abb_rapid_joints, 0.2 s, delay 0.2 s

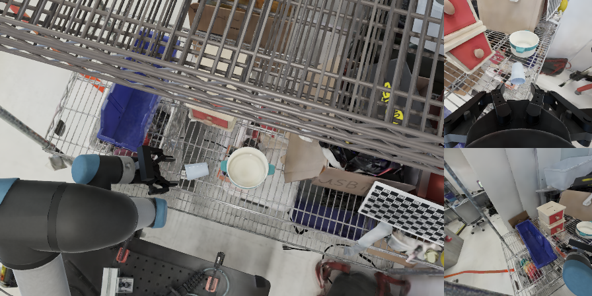R joints -165 -51 131 -186 -133 69, 469 85 64, 35 -61 -71, -87 -49 -1, 62. Camera 241 -146 1362, 25 9 -96, 32 -95 0
MoveAbsJ [-165.5,-50.7,131.4,-185.5,-133.0,69.2], vmax, fine, tool0;
g_MoveTo 61.6;

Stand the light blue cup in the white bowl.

MoveAbsJ [-169.3,-45.0,129.3,-190.7,-132.2,66.3], vmax, fine, tool0;
g_MoveTo 61.8;
